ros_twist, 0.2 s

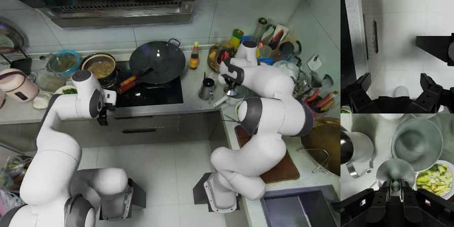R 541 -436 223, -1 -3 -100, -25 -97 3, 15. L 330 297 311, 1 1 -100, -100 1 -1, 85. Camera -145 -7 1173, 48 -3 -88, -7 -100 -1

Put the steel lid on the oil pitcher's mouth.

right_twist: {linear: {x: 0.114, y: 0.153, z: 0.023}, angular: {x: 0.07, y: -0.04, z: 0.19}}
right_gripper: {position: 0.000}
left_twist: {linear: {x: 0.000, y: 0.000, z: 0.000}, angular: {x: 0.00, y: 0.00, z: 0.00}}
left_gripper: {position: 0.085}
